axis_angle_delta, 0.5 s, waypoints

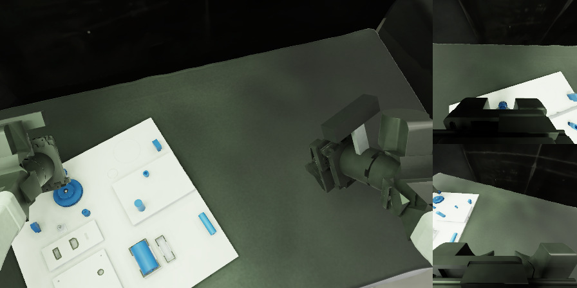R 331 -268 134, 72 27 -64, 35 -94 0, 48. L 485 235 55, 61 -2 -79, -3 -100 0, 12. Camera 140 -7 754, 41 -12 -90, -29 -96 0

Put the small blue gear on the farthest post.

right position: 0.0 0.0 0.0; rotation: -0.11 0.67 0.74 0.1; gripper: 4.7
left position: 0.1 0.0 -1.6; rotation: -0.05 1.00 0.00 1.4; gripper: 0.0
